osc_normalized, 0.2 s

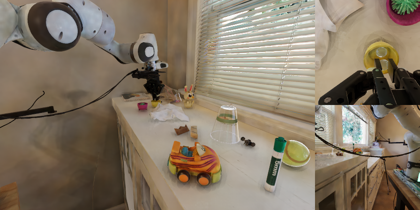R 787 187 53, 17 3 -98, -22 97 -1, 17. Camera 194 -461 263, 66 70 -28, 73 -69 -1

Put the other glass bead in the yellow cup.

[0.004, -0.002, 0.000, 0.000, 0.000, 0.000, 0.30]
